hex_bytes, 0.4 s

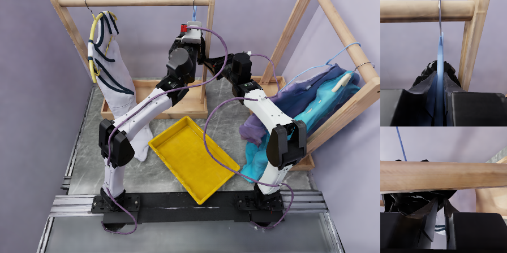R 81 611 693, -44 16 88, 22 97 -7, 12. L 11 468 670, 10 -31 95, 99 0 -10, 11. Camera 952, 1 86 52, 100 -1 0

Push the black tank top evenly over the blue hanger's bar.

8008008008008007F4DD68038017FF7FB7FB800FFF
